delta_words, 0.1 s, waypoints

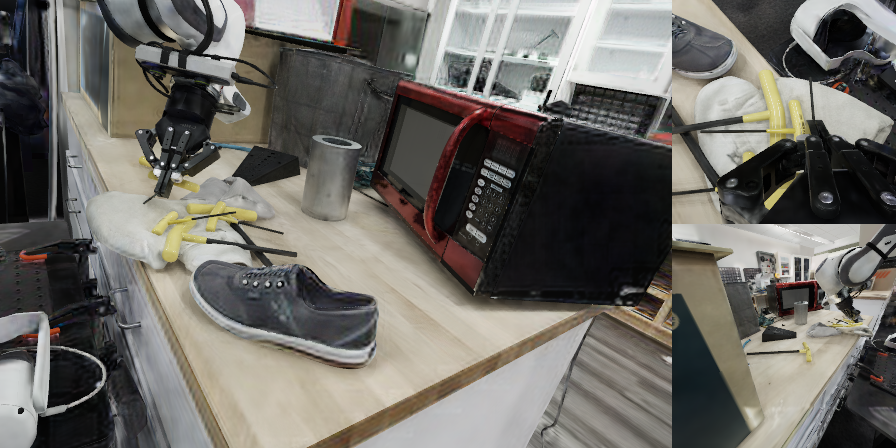R -219 223 571, -4 75 -66, -100 -1 4, 4. Camera 304, 7 38 92, 98 -19 0

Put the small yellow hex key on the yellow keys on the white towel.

R right 3 down 10 near 5 tipright 1 close 4
